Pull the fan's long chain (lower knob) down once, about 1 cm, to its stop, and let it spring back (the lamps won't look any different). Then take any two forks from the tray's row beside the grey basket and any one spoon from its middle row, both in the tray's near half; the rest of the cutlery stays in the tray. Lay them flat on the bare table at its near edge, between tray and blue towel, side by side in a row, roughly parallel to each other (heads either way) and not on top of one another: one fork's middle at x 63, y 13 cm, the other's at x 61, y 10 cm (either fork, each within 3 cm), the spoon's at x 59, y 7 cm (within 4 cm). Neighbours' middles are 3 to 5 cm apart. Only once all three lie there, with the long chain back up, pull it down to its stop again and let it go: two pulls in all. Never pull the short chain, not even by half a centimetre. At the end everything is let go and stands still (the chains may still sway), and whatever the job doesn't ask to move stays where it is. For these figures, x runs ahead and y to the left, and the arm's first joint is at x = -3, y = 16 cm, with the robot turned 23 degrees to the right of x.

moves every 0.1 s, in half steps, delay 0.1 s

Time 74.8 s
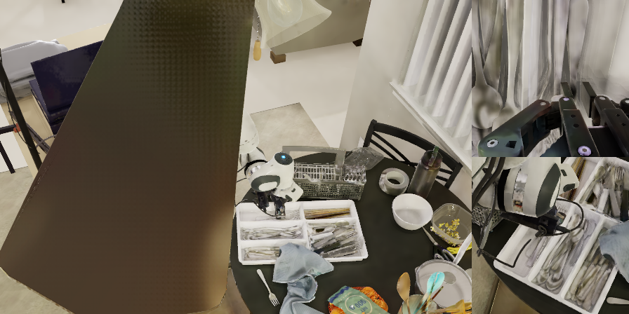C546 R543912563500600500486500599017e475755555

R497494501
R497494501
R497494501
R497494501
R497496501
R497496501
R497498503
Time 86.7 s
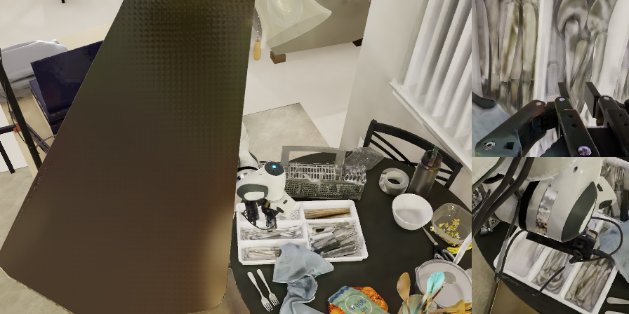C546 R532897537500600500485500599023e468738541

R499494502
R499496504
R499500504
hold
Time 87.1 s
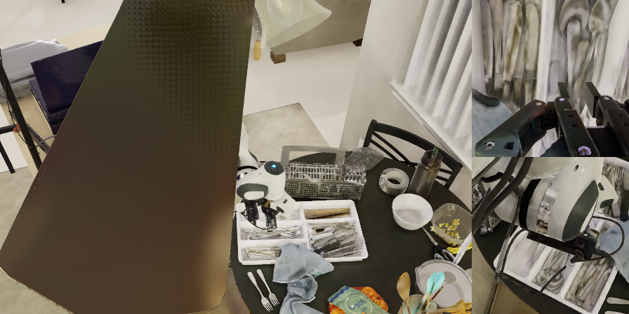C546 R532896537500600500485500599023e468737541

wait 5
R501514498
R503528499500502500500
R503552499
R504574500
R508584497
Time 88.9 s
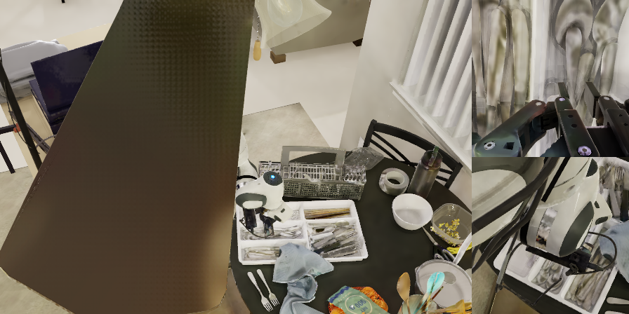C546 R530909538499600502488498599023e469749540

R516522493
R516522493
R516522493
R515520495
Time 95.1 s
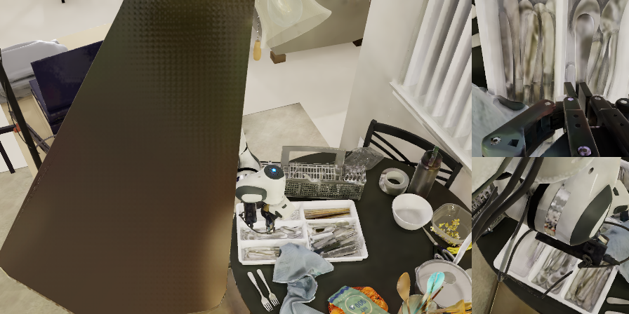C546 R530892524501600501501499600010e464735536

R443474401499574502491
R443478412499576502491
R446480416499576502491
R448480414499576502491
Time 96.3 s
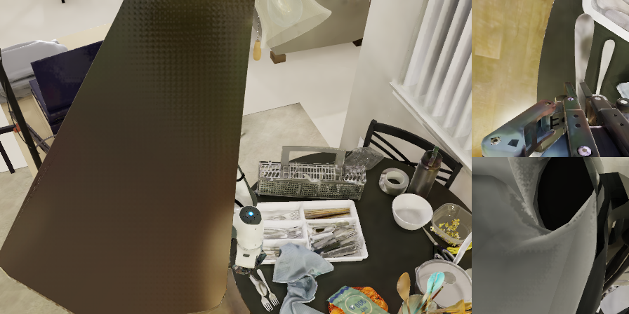C546 R510896481501600500587499549010e455739523

R499602480499516502491
R507576488499510502491
R511546489497508501491
R511528489497506501491
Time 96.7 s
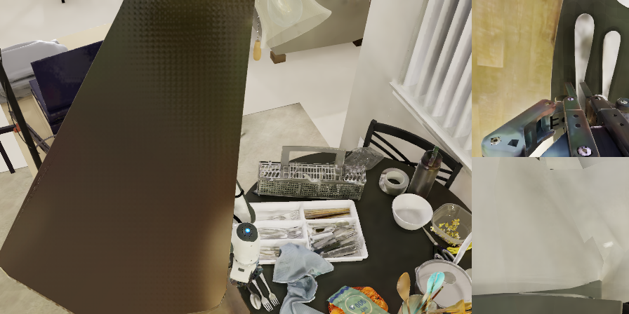C546 R509910479501600501589499545010e455752521

R510516491497506501491
R507512494499506502491
R503508497499506502491
R503506499499506502491
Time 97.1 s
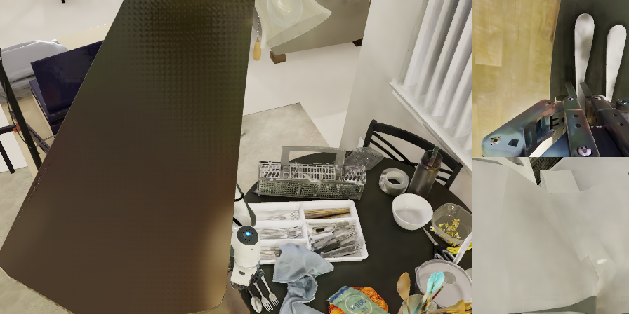C546 R510912478501600500589499545010e455756521

R503504499499506504491
R503502499499506504491
R503500499499506504491
R500500500499506504491
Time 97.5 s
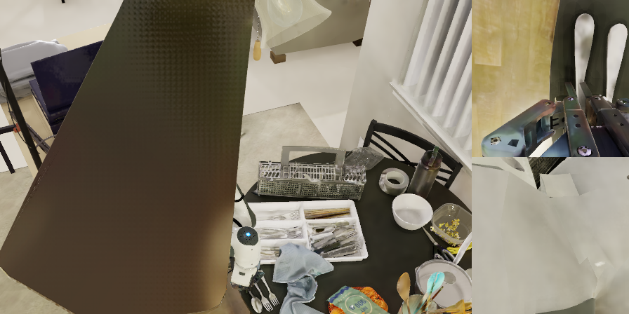C546 R510913478501600500590499544010e455756521

hold
hold
R498500499501500503514
R498500499500500500511
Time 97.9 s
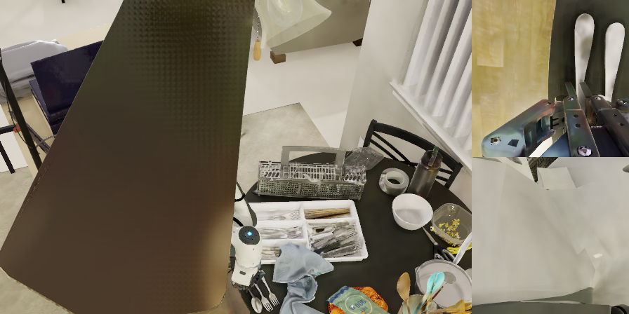C546 R510913478500600500591500542010e456756522

R499486497500500500511
R498474499
R500434500
R502396501
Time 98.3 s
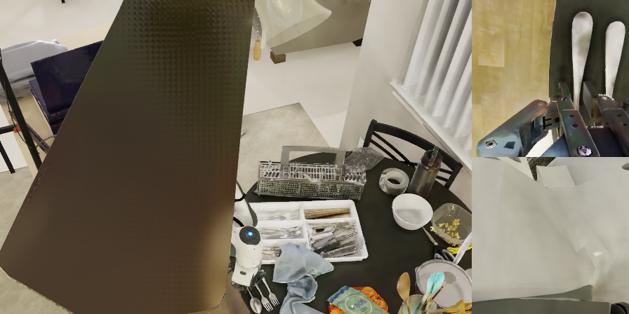C546 R511912477500600499591500542020e456754522

R511352504502500501507
R516322513504500501507
R526308521505500504516
R534308527506500502510
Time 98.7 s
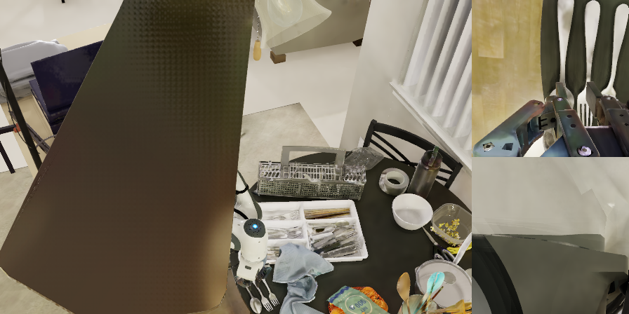C546 R517892474501600498591500542027e456742523

R536324529506498502516
R534340529504498501508
R524370525504500501512
R517392522504500501506
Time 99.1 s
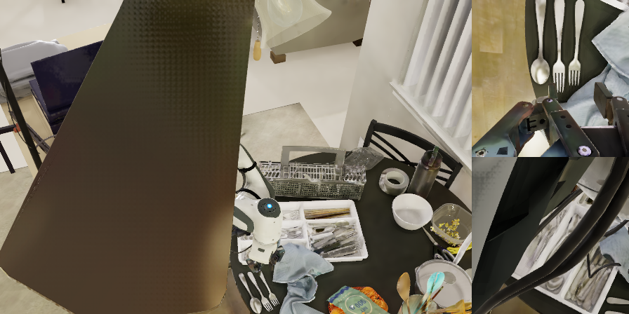C546 R526868475500600499591500542044e455726527

R507424520504500501506
R499448519
R491470516
R487484516
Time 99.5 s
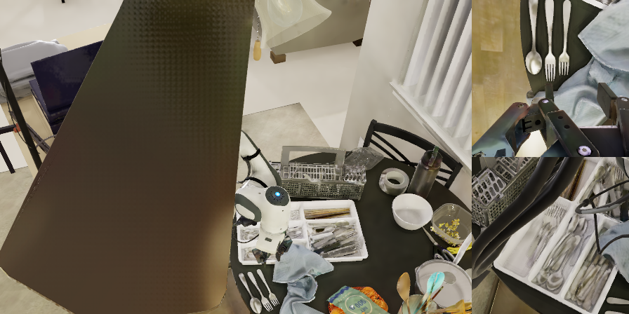C546 R529859475500600499591501542050e454720530

R485488516
R485488516
R486488514
R486488514
R488488513
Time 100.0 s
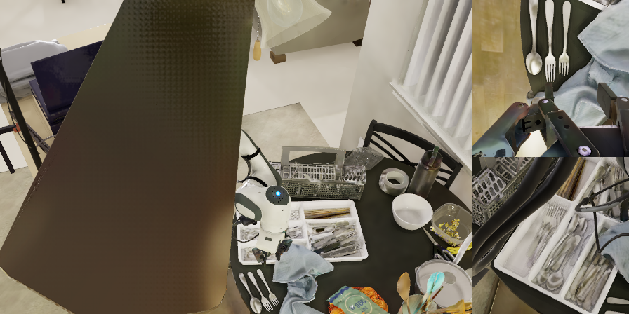C546 R528859476499600500591501542050e454720530

R492488510
R493490506
R496496500
R498500499
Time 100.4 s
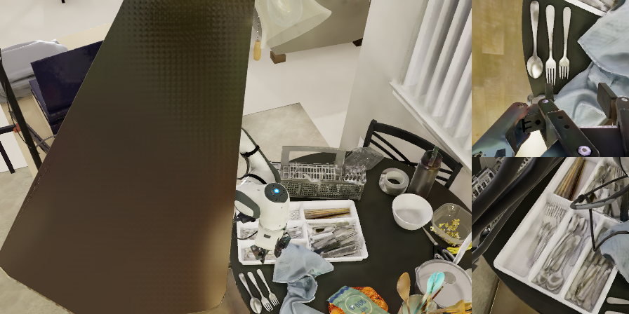C546 R527857477499600500591501542050e453718530

R501504496
R503504497
R505504498
R505504498
R505504498
R504504495
R504504495
R504504495
R504504495
R503504497
R503504497
R501506496
R501504496
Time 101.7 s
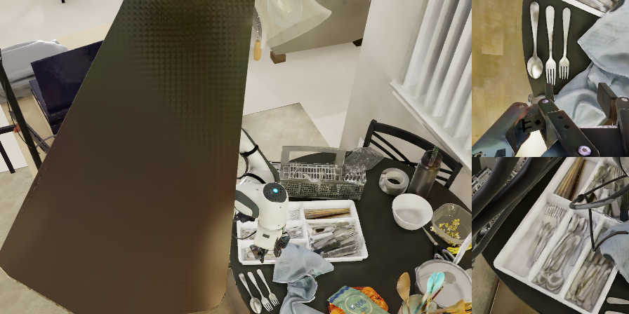C546 R527857477500600501591500542050e452717530

R501504496
R501502496
R503500497
R503500497
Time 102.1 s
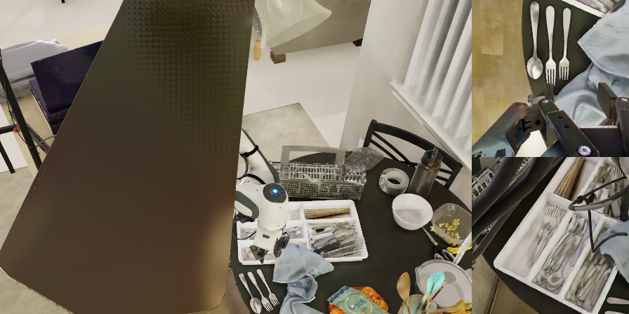C546 R527858477500600501591500542050e453718530

hold
hold
hold
hold
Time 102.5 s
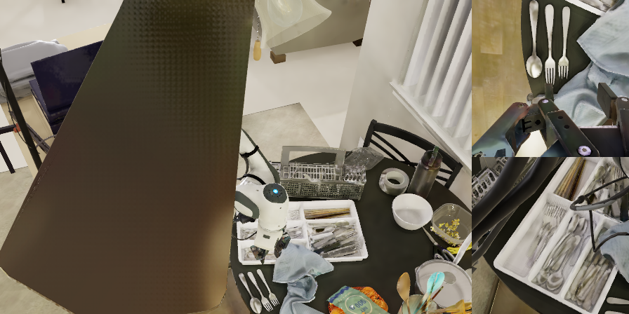C546 R527858477500600500591500542050e453718530

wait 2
R497484501496498499500
R497470501495498496500
R496430505490494492500
R489392511486492488500
R479350520482488486500
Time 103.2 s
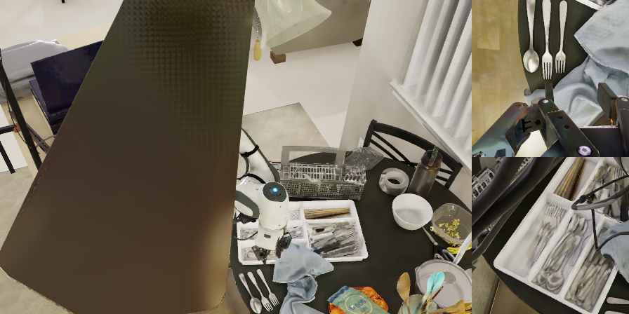C546 R530853475504600497590497544050e451714532

R467320528479488483500
R460304536475486481500
R454300540475484481500
R449304542474484483500
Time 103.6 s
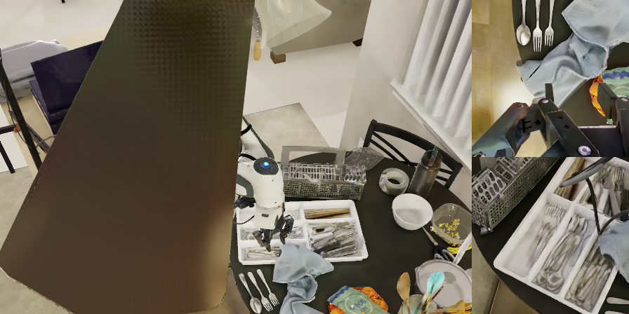C546 R531828475516598487587492549050e443699539

R451312543474484483500
R451316541473486482500
R453320537473486481500
R450322534473486481500
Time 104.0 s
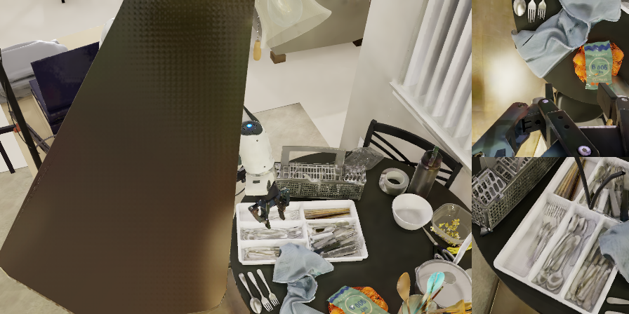C546 R530800478528593476582490556050e429684552

R449324531473486481500
R448322527471488480500
R446322526471490480500
R445324523471492480500
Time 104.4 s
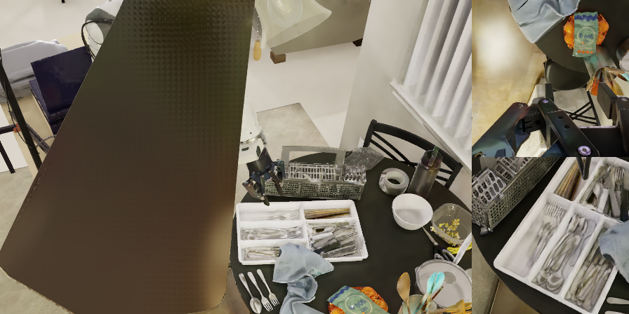C546 R527772478539585466577490563050e415675564

R444326523472492478500
R443330518472494478500
R440332515472496478500
R436336509472498478500
